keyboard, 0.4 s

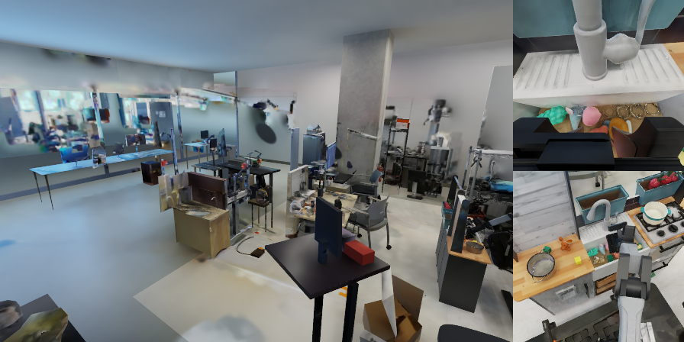R 2267 1361 2383, -60 69 40, 59 4 80, 55. Camera 1475, 0 25 97, 100 0 0

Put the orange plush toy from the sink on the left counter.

> f10 w1
